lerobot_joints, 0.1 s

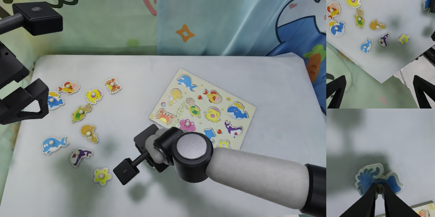R joints -54 46 -81 -117 -22 27 -64, 335 -58 54, -5 8 -100, 80 60 1, 11. L joints -101 42 -80 -92 82 81 -23, 398 148 316, -2 -3 -100, -69 -72 3, 89. Camera 251 -48 607, 37 -7 -93, -5 -100 6
{"right_j1.pos": -53.5, "right_j2.pos": 45.8, "right_j3.pos": -81.3, "right_j4.pos": -116.7, "right_j5.pos": -22.2, "right_j6.pos": 26.7, "right_j7.pos": -63.5, "right_grip.pos": 12, "left_j1.pos": -100.7, "left_j2.pos": 41.5, "left_j3.pos": -80.0, "left_j4.pos": -91.9, "left_j5.pos": 81.6, "left_j6.pos": 81.1, "left_j7.pos": -23.0, "left_grip.pos": 99}

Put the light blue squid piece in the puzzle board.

{"right_j1.pos": -53.4, "right_j2.pos": 51.1, "right_j3.pos": -79.5, "right_j4.pos": -118.6, "right_j5.pos": -18.6, "right_j6.pos": 31.9, "right_j7.pos": -61.0, "right_grip.pos": 0, "left_j1.pos": -100.7, "left_j2.pos": 41.5, "left_j3.pos": -80.0, "left_j4.pos": -91.9, "left_j5.pos": 81.6, "left_j6.pos": 81.1, "left_j7.pos": -23.0, "left_grip.pos": 99}
